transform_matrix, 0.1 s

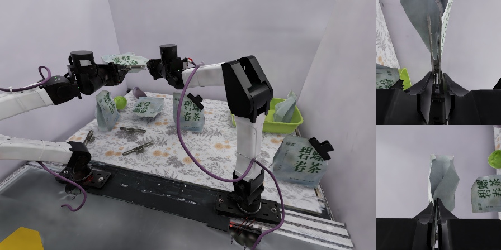R 361 131 348, 81 58 -5, -5 -2 -100, 0. L 268 204 351, 99 9 -5, 5 3 100, 17. Camera -365 -186 576, 80 17 -57, 20 -98 -1
right matrix: 0.579 -0.047 0.814 0.361 -0.816 -0.021 0.578 0.131 -0.010 -0.999 -0.050 0.348; gripper: 0.000
left matrix: -0.091 0.053 0.994 0.268 0.996 0.027 0.090 0.204 -0.022 0.998 -0.055 0.351; gripper: 0.017

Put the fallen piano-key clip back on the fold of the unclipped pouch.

right matrix: 0.577 -0.048 0.815 0.362 -0.817 -0.025 0.577 0.131 -0.008 -0.999 -0.054 0.346
left matrix: -0.091 0.052 0.994 0.268 0.996 0.027 0.090 0.204 -0.023 0.998 -0.054 0.352
